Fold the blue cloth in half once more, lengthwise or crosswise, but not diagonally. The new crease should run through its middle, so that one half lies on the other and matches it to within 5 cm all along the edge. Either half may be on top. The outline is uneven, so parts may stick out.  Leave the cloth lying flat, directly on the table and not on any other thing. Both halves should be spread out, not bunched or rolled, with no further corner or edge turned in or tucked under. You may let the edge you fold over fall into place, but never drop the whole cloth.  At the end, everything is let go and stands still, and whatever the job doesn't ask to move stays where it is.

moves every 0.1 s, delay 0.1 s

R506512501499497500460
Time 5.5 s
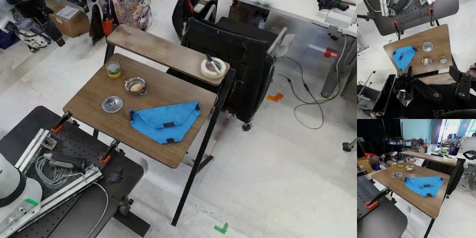C556 R401658431519598506432509572083e343590316

R512523503499494501460
R522543505498488502460
R531558507498484502468
R537570508497480503477
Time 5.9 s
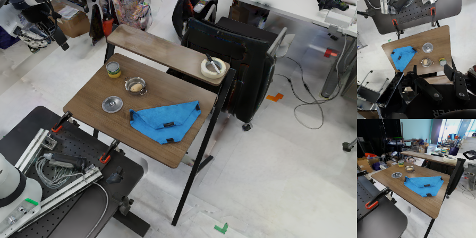C556 R405667432517598506426508567055e346589319

R539576508497478502486
R538578509497477502495
R537579509497477502500
R535579510497476502500
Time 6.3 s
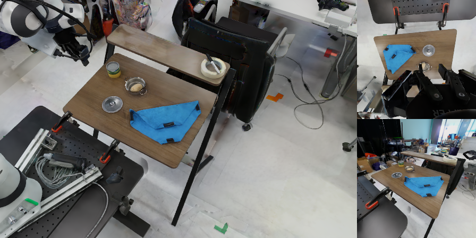C556 R416690434512599507413507549041e355586330

R534579510496476502500
R534580510496476502500
R533581511496476502500
R533581512497475502500
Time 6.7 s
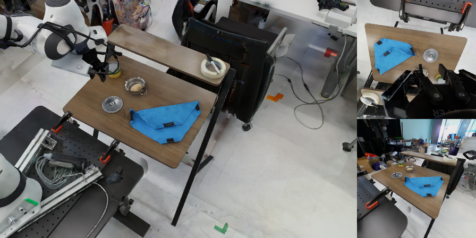C556 R424714435507600505404505528041e368587346

R534581513497475502500
R533581514497476502500
R533582514497476503500
R531579514498478503500
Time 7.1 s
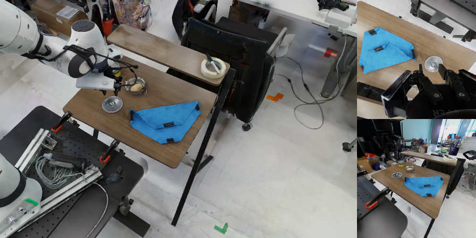C556 R431738436504600502400504503041e382594363

R529575514498479503500
R523561515499483503500
R518548515500486502500
R513528514501491501500
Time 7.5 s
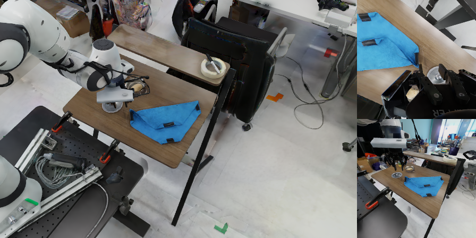C556 R437758437500600499401500486041e393604376

R510513512501494500500
R508503509502497500500
R507498507502498500500
R506497505
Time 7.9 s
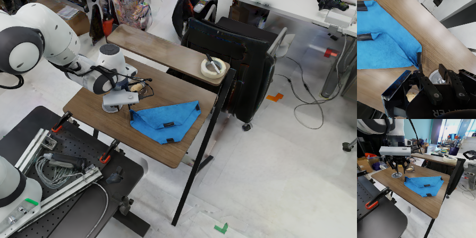C556 R438762439500600499402499482041e397608379

R505497504
R504498503
R502499502
hold
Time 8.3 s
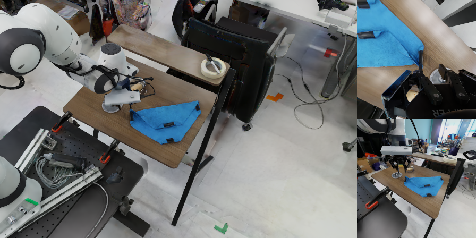C556 R440761440500600500402500481041e398608379

hold
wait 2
R503510500
R506520501
R507531501
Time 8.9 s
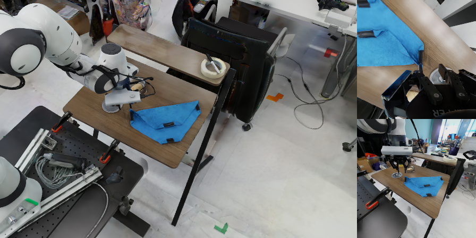C556 R440763440499600500402499481041e399610379

R508536502
R507536502
R506526503
R506521503
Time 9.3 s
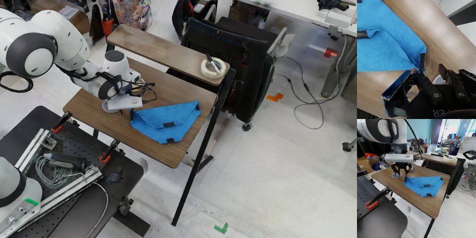C556 R440772440499600500402499481041e402615383

R506516502
R505514501
R505513500
R505511500
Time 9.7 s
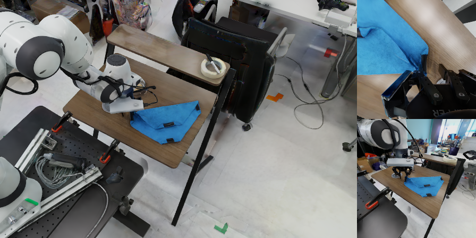C556 R441777441498600500402498481041e404619385

R505511499
R505510499
R505511499
R505509499
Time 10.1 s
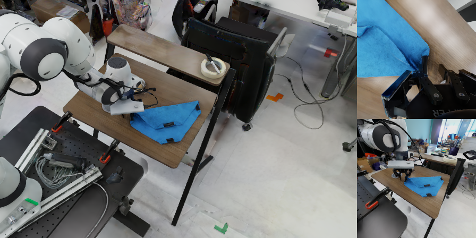C556 R441779441498600500402498481041e405621386

R505506499
R505505498
R504504498
R504504498
R504504498
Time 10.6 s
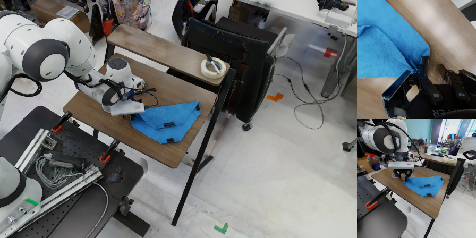C556 R441780441499600501402499481041e406622387

R503503498
R501503498
R499503498
R498502499
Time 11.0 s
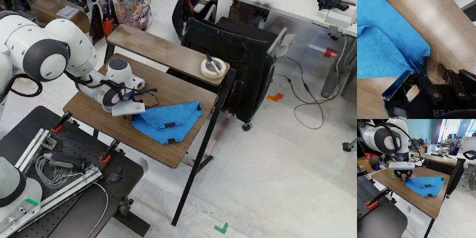C556 R442781441500600501402500481041e406622387

R498502499
R498502499
R498502499499500500460
R498502499499500500460
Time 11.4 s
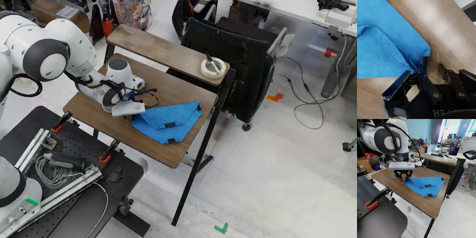C556 R442781441500600501402500480039e406622387

R498503499499500500462
R494504498499500500471
R492505498499500501480
R491505498499500501489
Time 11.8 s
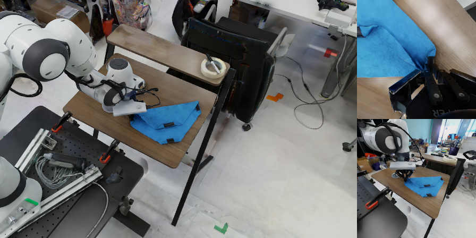C556 R444780441501600501402501480009e406623387

R493504498499500501492
R493504498499500501492
R493504498499500501492
R493504498
R493504498
R493504498
R497490499
R502476500
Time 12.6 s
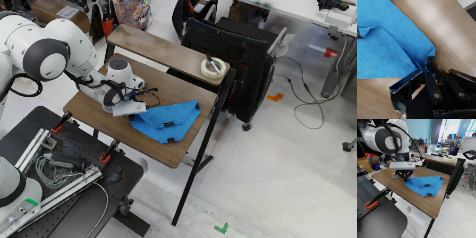C556 R444781441501600501402501480009e405622387

R505457501
R509439501
R516425502
R522417502
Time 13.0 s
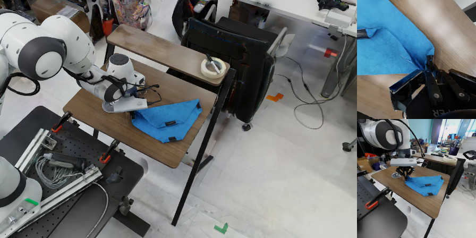C556 R447772443501600500402502481009e404618384

R529418503501499500492
R534423504502499499492
R540432505503499498492
R543439507503498498492
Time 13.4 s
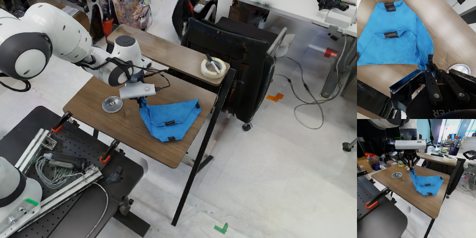C556 R459751445505600502402505482009e401610377

R548448509504498497492
R553455512504498497492
R557468513504498497492
R562478515504497497492
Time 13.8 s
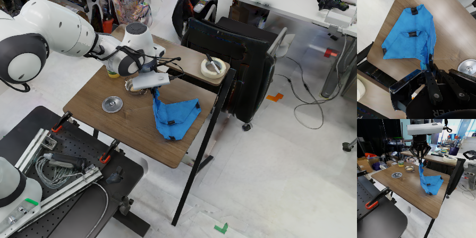C556 R476739447510599506402511482009e403609374

R565495518504497497492
R566508519504497497492
R565521520503498498492
R564529521503498498492
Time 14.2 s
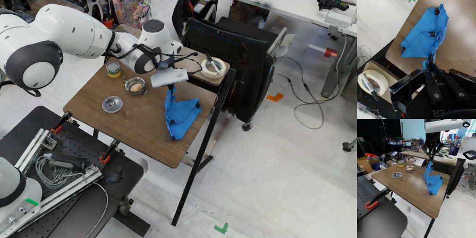C556 R495740451515598510403517481009e411617376

R559538521503498499492
R555545519502498499492
R546553517
R540556516
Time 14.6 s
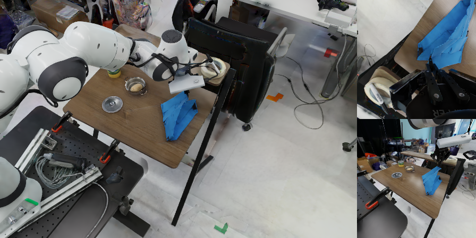C556 R510754454517598511404519481009e420634380

R533552515
R529546514
R523534512
R519525510
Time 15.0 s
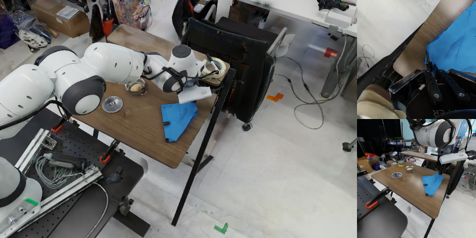C556 R517772456518598511404519480009e425651383

R514510508
R511499506
R508493505
R505491504
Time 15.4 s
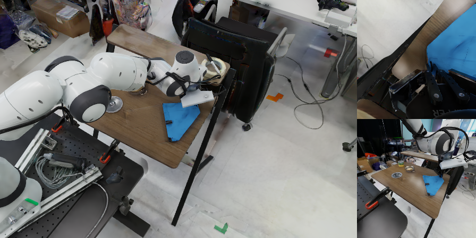C556 R520776457518598511404520480009e426659384

R504492503
R503492502
R502493502
R500495502
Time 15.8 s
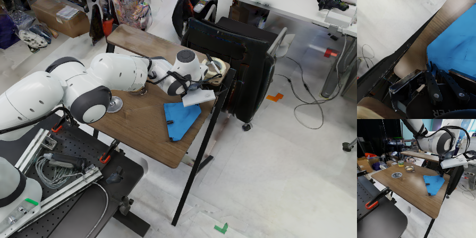C556 R521775458518598511404520480009e427660383

R499497502
R498498501
R498499501
R498499501
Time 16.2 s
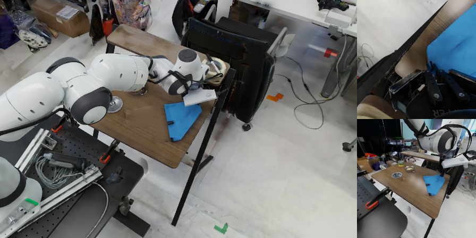C556 R521774458517598512404519480009e427660383

hold
hold
hold
R499498499500500500524
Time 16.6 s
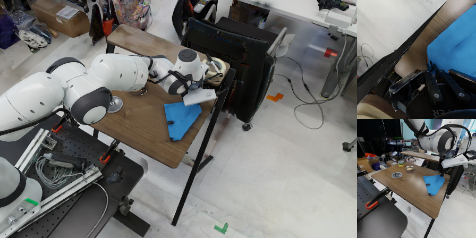C556 R521774458517598512404519480009e427660383

R499497499500500500524
R492487496499500502523
R486477493498500503515
R475461488496500505506
